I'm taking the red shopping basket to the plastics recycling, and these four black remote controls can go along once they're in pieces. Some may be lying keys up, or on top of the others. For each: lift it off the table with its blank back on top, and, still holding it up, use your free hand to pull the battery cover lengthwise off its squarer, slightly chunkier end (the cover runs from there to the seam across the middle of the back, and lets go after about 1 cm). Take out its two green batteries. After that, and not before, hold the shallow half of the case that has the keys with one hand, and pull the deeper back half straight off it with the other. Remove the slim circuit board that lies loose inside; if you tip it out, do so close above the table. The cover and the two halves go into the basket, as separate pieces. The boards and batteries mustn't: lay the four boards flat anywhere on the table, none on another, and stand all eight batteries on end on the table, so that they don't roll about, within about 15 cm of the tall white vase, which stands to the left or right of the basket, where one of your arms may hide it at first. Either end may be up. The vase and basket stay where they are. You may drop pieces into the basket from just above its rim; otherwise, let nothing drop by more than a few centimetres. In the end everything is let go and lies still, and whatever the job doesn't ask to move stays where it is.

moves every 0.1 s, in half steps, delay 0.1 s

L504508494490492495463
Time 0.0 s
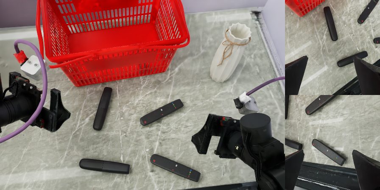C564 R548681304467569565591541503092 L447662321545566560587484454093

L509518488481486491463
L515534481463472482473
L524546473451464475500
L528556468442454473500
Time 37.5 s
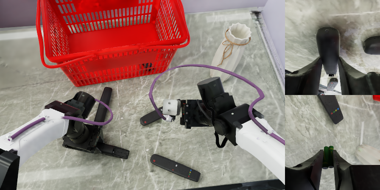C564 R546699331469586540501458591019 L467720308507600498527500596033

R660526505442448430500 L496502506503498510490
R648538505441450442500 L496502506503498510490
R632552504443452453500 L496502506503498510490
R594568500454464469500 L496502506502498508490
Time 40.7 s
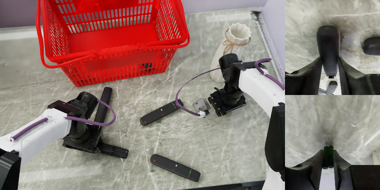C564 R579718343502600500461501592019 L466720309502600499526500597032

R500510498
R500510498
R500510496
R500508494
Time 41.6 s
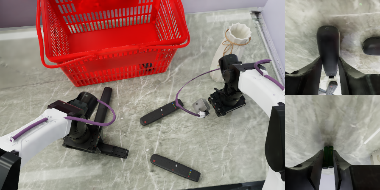C564 R580719343503600501461500592019 L466720309502600499526500597032

R498504494500500500535
R498500496500500500528
R500492508
R499490510
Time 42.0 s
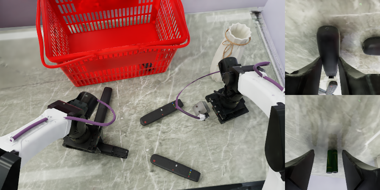C564 R580721341503600499461502592053 L466720309502600499526500597032

R499490510
R499490510
R499490510
R499490510
R486482503
R474474496
R473452482
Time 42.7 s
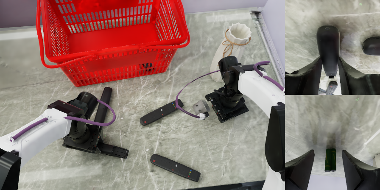C564 R580720342503600500461501592053 L466720309502600499526500597032

R473428474
R462394458508506506500
R451374445513514511500
R412400433523526525500
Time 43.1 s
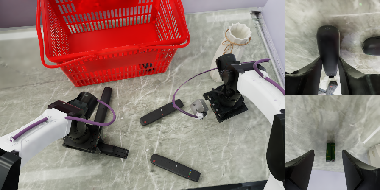C564 R576711340502600504461497592053 L466720309502600499526500597032

R378440423528536540500
R355486415527542554500
R346508429526546564500
R341504451528548574500
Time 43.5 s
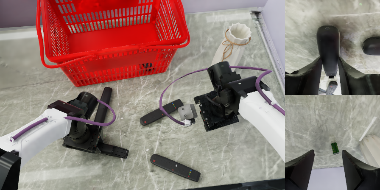C564 R560700328489598518473479594053 L466720309502600499526500597032

R336494462527546582500
R332488466521542589500
R330484466514536595500
R328482466504528598500
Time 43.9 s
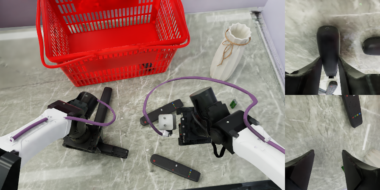C564 R538701319463587533499464593053 L466720309502600499526500597032

R326476464498522600500
R322470463490512602500
R320462459484506603500
R322460457478496603500
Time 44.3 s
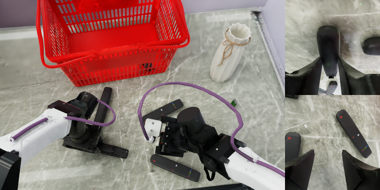C564 R516702312436567537521470593053 L466720309502600499526500597032

R324468454472488599500
R338492462475486583500
R347506473480486571500
R376516489491490552500
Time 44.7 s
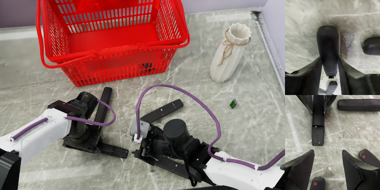C564 R493706306414544527526492596053 L466720309502600499526500597032

R400516502498494540500
R419492513508498533500
R429478518510498531500
R451474511511498523500
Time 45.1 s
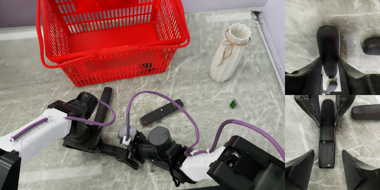C564 R481716305409536522524502597053 L466720309502600499526500597032

R468474506509500519500
R480474503507500514500
R482476501505500512500
R484480499503500510500
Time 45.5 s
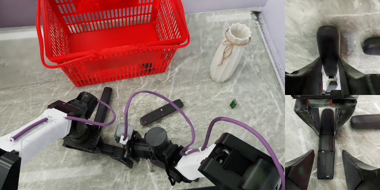C564 R478714307408531523524500597053 L466720309502600499526500597032

R486482499503500510500
R488484499504500508500
R492488502504500506500
R496494502
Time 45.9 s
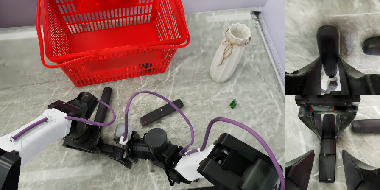C564 R477713306407528522523500597053 L466720309502600499526500597032

hold
hold
hold
hold
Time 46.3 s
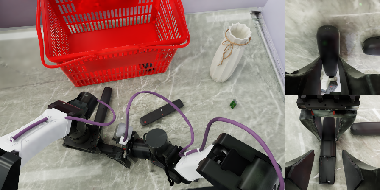C564 R476712306406526523523500597053 L466720309502600499526500597032

R494506502
R486510503500502500500
R480520503
R480528503
R488530503
R494528506
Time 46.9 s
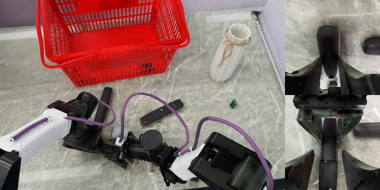C564 R473716306406527522523500597053 L466720309502600499526500597032

R500518506
R498512504
R500506502
R502506502
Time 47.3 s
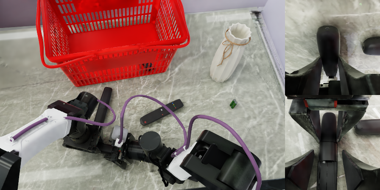C564 R472719307406526523524500597053 L466720309502600499526500597032

R504506500
R504506500
R504506500
R504506500
R504506500
R504506500
R504506500
R504506500
R504506500
R504506498
R504506498
R504506500
R504506500
R502506498
R502506498
R502506498
R502504498
R502504498
R502504498
R502504500
R502504498
R502506498
R502504498
R502504500498502498460
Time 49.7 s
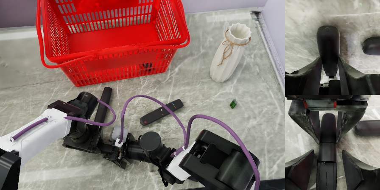C564 R472719307406525523524500597053 L466720309502600499526500597032

R502504498498502498460
R502504498498502498460
R504504500498502498466
R504504500498502498466
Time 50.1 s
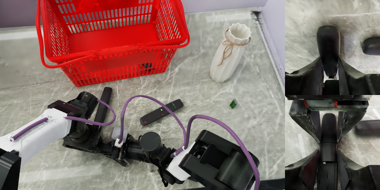C564 R472719307406525523524500597034 L466720309502600499526500597032

R504504500498502498466
R504504500
R504504500
R504504500
R504504500
R504504500
R504504500
R504504500
R504504500
R525556485487502479490
R548608471474502462490
R577654450461504444490
R604696432450504429490
R638734408439506410490 L500496500
R671772384426506393490 L500490500
R671770384428506394490 L500484500
R667766388428506396490 L498478500
R667758388430506396490 L494472502
R667758388430506398490 L492464502
R667758388430506398490 L486458507
R667758388430506398490 L482452507
R667758388430506398490 L482456505
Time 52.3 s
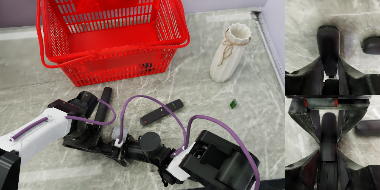C564 R472719307406526524525500597034 L466719309502600498526501597032

R667758388430506398490 L484462503
R667758388430506398490 L486470499
R667758388430506398490 L488472501
R667758388430506398490 L490472501
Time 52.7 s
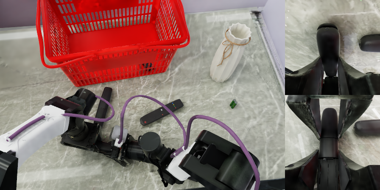C564 R472719307406526524525500597034 L465717309502600498526502597032

R667758388430506398490 L490472501
R667758388430506398490 L494476502
R667758388430506398490 L502482500
R667758388430506398490 L506490498
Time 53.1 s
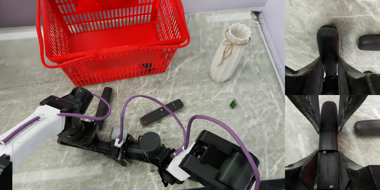C564 R472719307406526524525500597034 L463715310501600500525500597032

R667758388430506398490 L506498496
R667758388430506398490 L506500498
R667758388430506398490 L506500500
R667758388430506398490 L506500500
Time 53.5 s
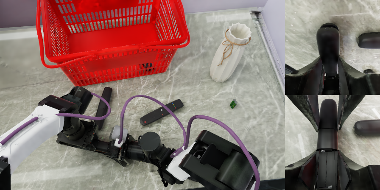C564 R472719307406526524525500597034 L463714309501600499526500597032

R667756388430506398490 L504500500
R667758388430506398490 L504502500
R667758388430506398490
R667758388430506398490
R667758388430506398490 L480492503
R667758388430506398490 L455484507
R667758388430506398490 L431456522
